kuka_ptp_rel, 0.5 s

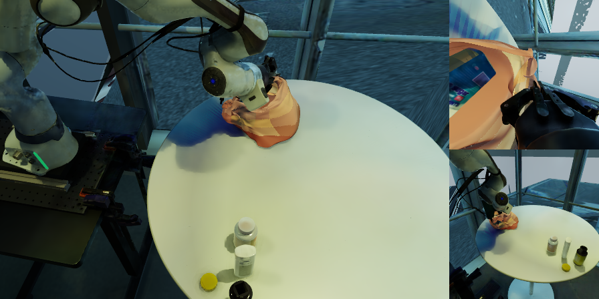R joints -2 32 24 -112 101 153 -55, 650 326 120, 42 76 -49, 13 48 87, 7. Camera 655 -604 862, -11 63 -77, 98 18 0

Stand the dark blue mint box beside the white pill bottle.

PTP_REL {A1 -0.56, A2 0.22, A3 0.60, A4 0.06, A5 -0.14, A6 0.24, A7 -0.15}
GRIP(0.0)
